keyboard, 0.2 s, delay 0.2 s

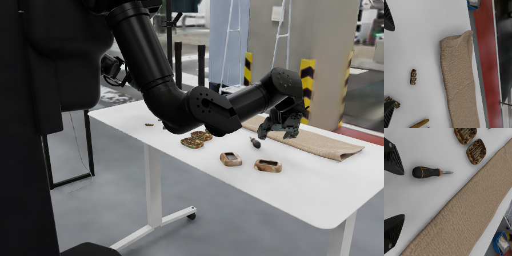R 272 445 1103, 0 72 70, 100 0 0, 62. L -130 429 1553, 79 58 20, 30 -8 -95, 96. Camera 500, 0 35 94, 100 0 0

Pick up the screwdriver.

R> a4 f1 w5 q1 x1
